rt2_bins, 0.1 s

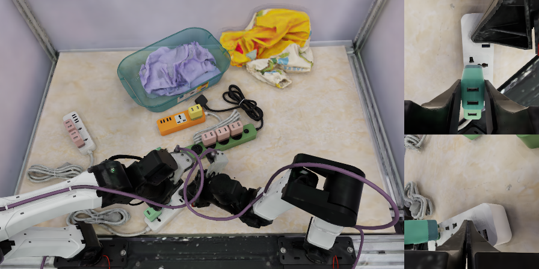R 162 53 47, 54 75 -39, 32 -61 -72, 0. L 131 97 101, 33 -35 -88, -74 -67 -1, 26. Camera -171 -41 951, 50 4 -87, 0 -100 -5

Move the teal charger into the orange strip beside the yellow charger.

0 128 128 128 128 128 128 255 129 127 130 128 128 128 255
